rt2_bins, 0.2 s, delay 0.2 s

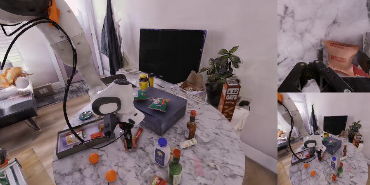R 477 -38 28, -3 0 -100, 62 78 -1, 63. Camera 150 -427 588, 66 59 -47, 64 -76 -6

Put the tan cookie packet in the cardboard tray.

0 128 128 128 128 127 128 71
